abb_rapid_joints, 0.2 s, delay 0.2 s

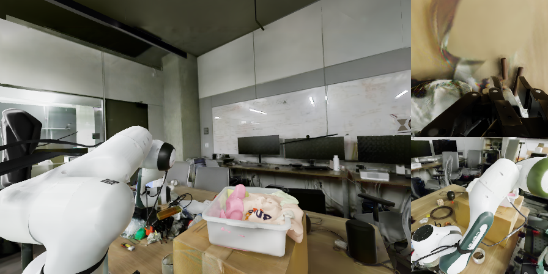R joints 25 63 13 -82 -23 144 -24, 570 422 43, 4 0 -100, -96 29 -3, 24. Camera -99 -391 602, 81 58 1, 58 -81 -5
MoveAbsJ [25.0,62.6,13.5,-81.5,-23.0,144.0,-24.0], vmax, fine, tool0;
g_MoveTo 23.7;

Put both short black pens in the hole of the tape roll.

MoveAbsJ [24.9,63.2,13.9,-80.0,-20.8,141.2,-25.6], vmax, fine, tool0;
g_MoveTo 24.1;
